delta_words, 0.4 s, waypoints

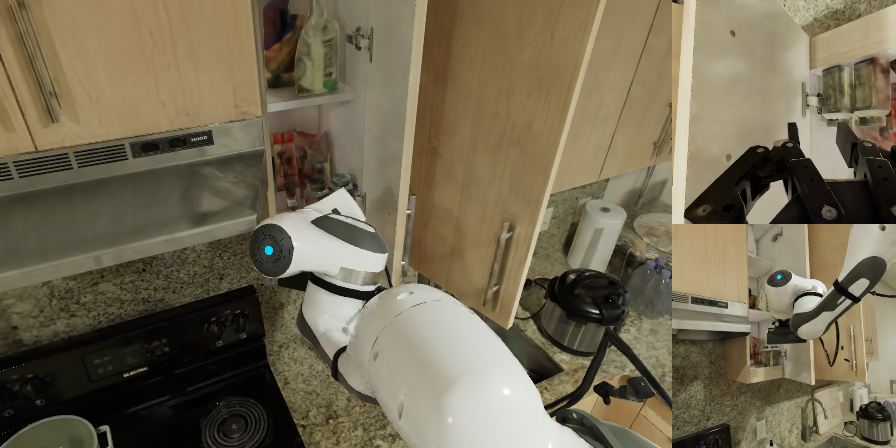R 16 499 764, 30 43 85, -95 1 32, 38. Camera 1282, 0 55 84, 100 0 0

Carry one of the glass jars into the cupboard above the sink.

R left 46 up 2 away 88 tipaway 5 ccw 11 close 1
